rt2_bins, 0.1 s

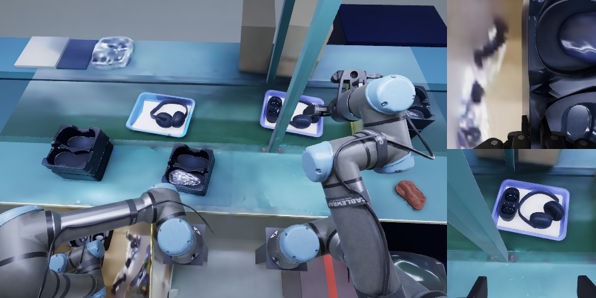R 372 -266 447, 51 2 -86, 2 -100 0, 88. L -99 700 -246, -1 4 -100, -6 100 4, 11. Camera -96 33 1068, 46 3 -89, 5 -100 -1

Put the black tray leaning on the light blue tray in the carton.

0 128 128 128 128 128 128 0 128 136 100 128 128 129 255
